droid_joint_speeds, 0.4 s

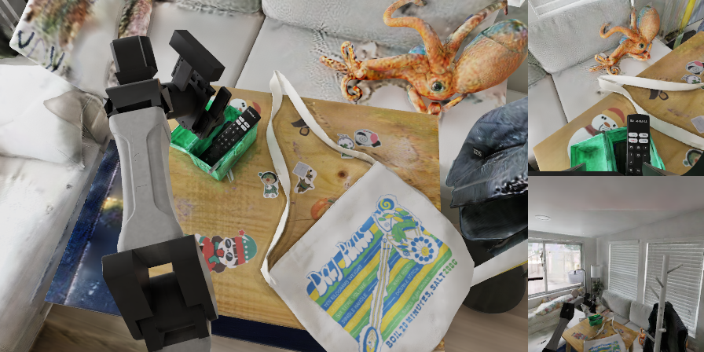R joints 32 140 135 -47 43 49, 542 235 127, 74 -34 -58, -48 -87 -10, 61. Camera 150 0 750, 42 14 -90, 31 -95 0

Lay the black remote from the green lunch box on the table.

[-0.11, 0.12, -0.01, 0.01, 0.00, -0.03, 0.36]
